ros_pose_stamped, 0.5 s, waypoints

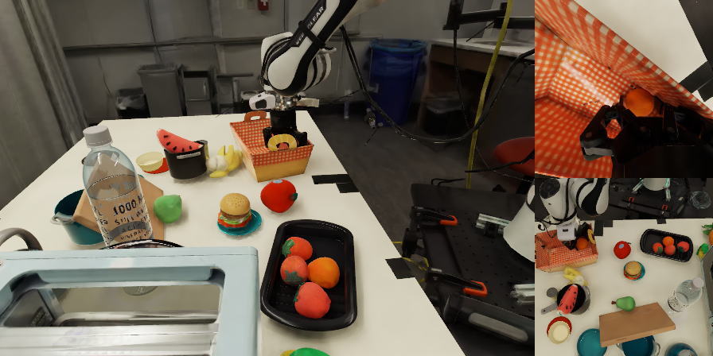R 557 -237 24, -9 4 -100, -91 40 10, 65. Camera 398 568 439, 23 -84 -50, -97 -25 -2
pose: {position: {x: 0.5569, y: -0.2366, z: 0.0245}, orientation: {x: 0.544, y: -0.838, z: -0.041, w: 0.025}}
gripper: {position: 0.0655}

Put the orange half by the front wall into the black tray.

pose: {position: {x: 0.5390, y: -0.2270, z: 0.0280}, orientation: {x: 0.544, y: -0.838, z: -0.042, w: 0.026}}
gripper: {position: 0.0607}
